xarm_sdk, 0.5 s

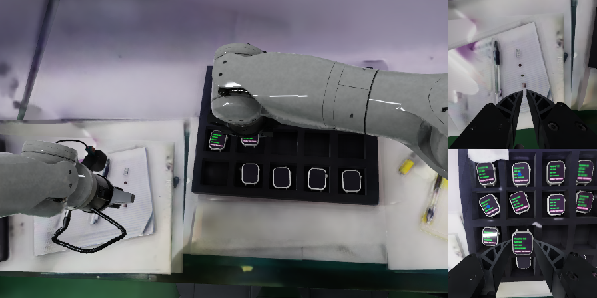R 373 58 64, 0 0 -100, -5 -100 0, 37. L 234 341 60, 0 0 -100, -9 -100 0, 16. Camera 137 -2 846, 26 14 -96, 3 -99 -14
right.set_servo_cartesian([372.5, 57.6, 63.5, 179.8, -0.2, -2.8])
right.set_gripper_position(348)
left.set_servo_cartesian([234.1, 340.7, 60.1, 179.8, -0.1, -5.2])
left.set_gripper_position(156)

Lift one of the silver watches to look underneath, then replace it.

right.set_servo_cartesian([412.3, -137.3, 76.5, 179.5, -0.6, -2.7])
right.set_gripper_position(280)
left.set_servo_cartesian([234.3, 340.7, 60.1, 179.8, 0.0, -5.2])
left.set_gripper_position(165)
